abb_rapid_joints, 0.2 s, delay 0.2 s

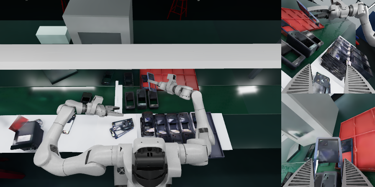R joints -53 -30 -4 -106 102 -60 -35, 633 -82 177, 63 58 -51, 19 -75 -63, 75. L joints 92 72 -16 -110 -61 41 -64, 377 171 171, 11 -88 -45, -79 -36 50, 90. Camera -172 48 1279, 53 -2 -85, -2 -100 1
T_ROB_R: MoveAbsJ [-52.9,-30.5,-3.8,-106.1,101.9,-59.9,-34.8], vmax, fine, tool0;
T_ROB_R: g_MoveTo 75.4;
T_ROB_L: MoveAbsJ [91.5,72.1,-16.4,-109.6,-61.0,41.4,-64.5], vmax, fine, tool0;
T_ROB_L: g_MoveTo 89.9;

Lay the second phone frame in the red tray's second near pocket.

T_ROB_R: MoveAbsJ [-42.3,-30.9,-12.2,-96.9,98.6,-61.1,-39.6], vmax, fine, tool0;
T_ROB_R: g_MoveTo 64.9;
T_ROB_L: MoveAbsJ [97.0,74.2,-21.4,-115.4,-52.5,40.4,-63.8], vmax, fine, tool0;
T_ROB_L: g_MoveTo 90.6;
